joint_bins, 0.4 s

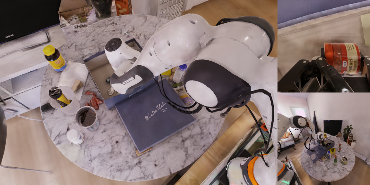R joints 8 49 -1 -98 -11 143 43, 634 52 28, -7 -14 -99, 46 87 -16, 47. Camera 240 320 884, 35 -28 -89, -65 -76 -1

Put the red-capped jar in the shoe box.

128 128 128 128 127 128 129 37
